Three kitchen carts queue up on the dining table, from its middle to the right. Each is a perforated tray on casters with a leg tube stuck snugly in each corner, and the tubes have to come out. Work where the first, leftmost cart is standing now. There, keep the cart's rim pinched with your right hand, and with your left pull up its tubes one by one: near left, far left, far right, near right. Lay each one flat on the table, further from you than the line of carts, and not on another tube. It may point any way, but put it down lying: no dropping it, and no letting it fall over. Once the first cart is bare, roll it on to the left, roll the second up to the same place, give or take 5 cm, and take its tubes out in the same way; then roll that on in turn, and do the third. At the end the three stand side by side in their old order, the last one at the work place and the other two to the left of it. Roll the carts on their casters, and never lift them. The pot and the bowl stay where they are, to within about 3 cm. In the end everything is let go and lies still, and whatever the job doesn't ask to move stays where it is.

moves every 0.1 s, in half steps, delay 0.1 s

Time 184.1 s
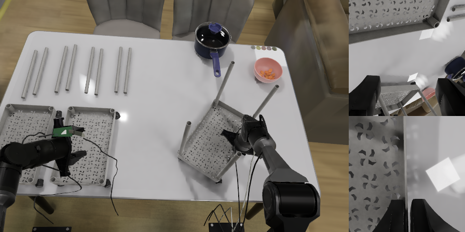C561 R579717335509599510585498447002 L453677326546573550492448585051

R423512481494484498498 L534486470486488473500
R439512480492488499498 L528490474486490477500
R433512482492486499498 L530488472486490475500
R425512485492486501498 L534486470484488473500
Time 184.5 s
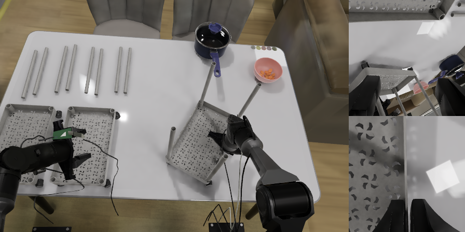C561 R569717335508599511588498453002 L457674324550571550480453586051

R439512486492488501498 L530490472486490477500
R433510486494486498498 L530488472484490475500
R425510487494486498498 L532486470482488471500
R439510488494490498498 L528490474484492475500
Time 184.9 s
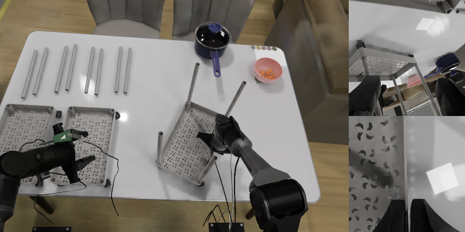C561 R559717335507599512592498460002 L460671321555567550470460587051

R433510488492488499498 L530490472484490473500
R425510489494486498498 L534488472484490471500
R441510488494488498498 L529490476484492475500
R433510486494486498498 L530488474482492475500
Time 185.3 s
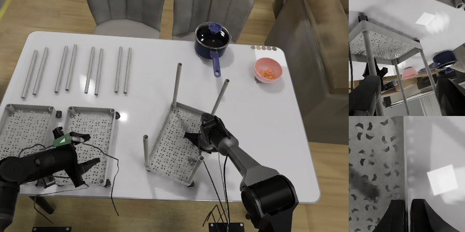C561 R548717336506599512594498467002 L464667318559563550460469586051

R429510489494486498498 L530488474482492473500
R439510488494490498498 L529490476484492475500
R443508486494490498498 L525492478484494477500
R449508485494490498498 L523494480487494479500
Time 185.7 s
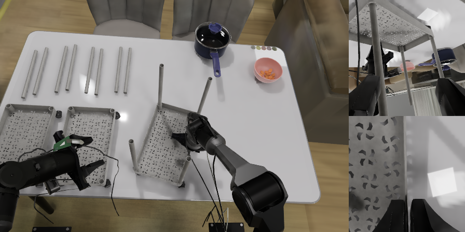C561 R538717337506599513596498474002 L466665315563560550452478585051

R453508485494492498498 L523494480487496481500
R459508485494492498498 L521496483487496481500
R467508486494494498498 L519498485489498483500
R477508485494496498498 L517500489489498487500
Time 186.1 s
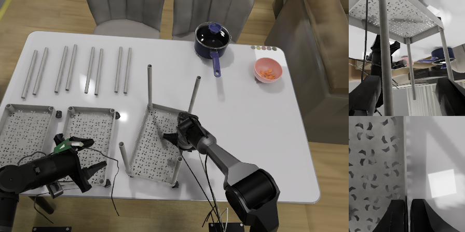C561 R531717337505599513598498478002 L468663314565557550448485584051

R481508483494496498498 L517500487489498487500
R481510483494496498498 L517498487489498485500
R479508483494496498498 L517496487489496483500
R477508483494496498498 L517496487487496483500
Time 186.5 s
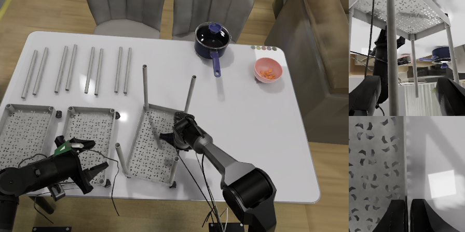C561 R528717338505599513598498480002 L469662313566556550446488584051

R477508483494496498498 L519496487487496481500
R483508483494498498498 L517498489489498485500
R491508483494498498498 L513500491491500489500
R495508482494500498498 L512502493491502491500
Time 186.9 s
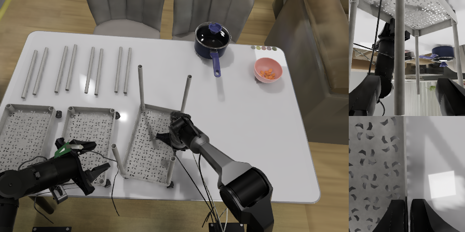C561 R526717338504599513598498482002 L470661312567554551444493582051

R495508482494500498498 L510502495493502492500
R495508482494500498498 L510502495493502492500
R495508482494500498498 L510502495493500492500
R497508482494500498498 L508504495493500492500
